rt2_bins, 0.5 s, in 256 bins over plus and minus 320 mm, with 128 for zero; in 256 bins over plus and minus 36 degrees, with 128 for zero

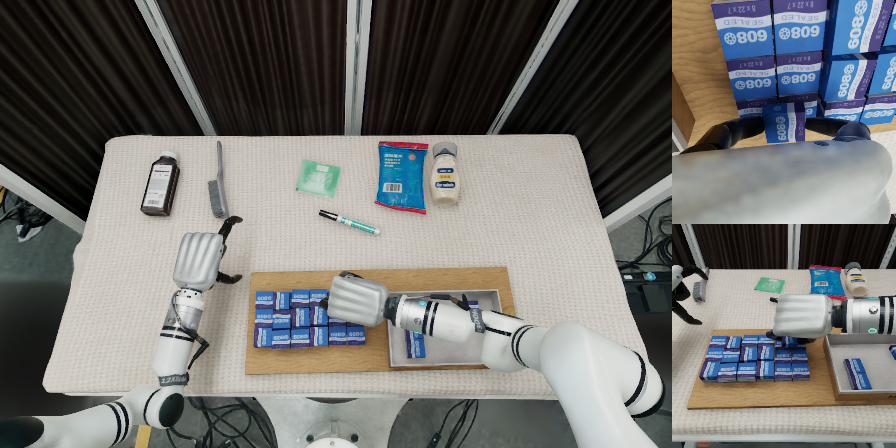R 390 -22 47, 26 14 -95, 1 99 15, 32, tips -3 97 119, -14 128 140, -19 78 87, -34 80 74, -52 78 70. L 480 196 90, 41 -56 -72, 85 -4 52, 105, tips 9 67 142, 20 161 140, 24 79 86, 38 78 74, 53 77 64. Camera 198 -2 873, 40 0 -92, 1 -100 0

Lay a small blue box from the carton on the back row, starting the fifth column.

0 128 128 128 129 128 130 146 128 128 129 128 129 128 128 128 128 128 128 128 128 128 128 128 128 128 128 128 128 0 128 128 128 128 128 128 128 128 128 128 128 128 128 128 128
